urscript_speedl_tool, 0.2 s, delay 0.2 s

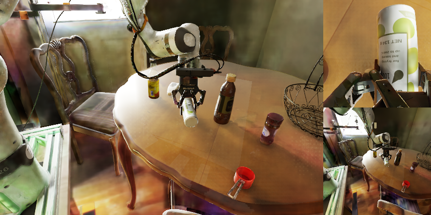R 115 439 632, 1 88 -48, -100 1 1, 51. Camera 483, 1 55 84, 100 -1 0

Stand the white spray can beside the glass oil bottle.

speedl(in_tool([-0.035, 0.051, -0.067, 0.03, -0.68, -0.15]), a=5)
rq_move(223)
